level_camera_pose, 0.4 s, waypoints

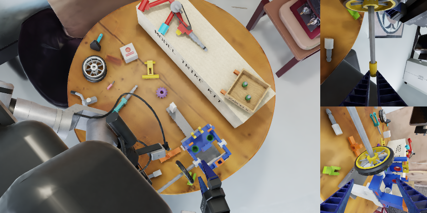R 118 1198 3, -35 46 82, 2 -87 50, 90. L -28 1194 -63, 46 71 -53, 42 -70 -57, 14. Camera 1312, 0 99 16, 100 0 0
R530800251465546582502413550090 L493798234546571447542430443014

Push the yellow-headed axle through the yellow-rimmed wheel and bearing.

R530800251465546582502413550092 L497798237545571447542430442000
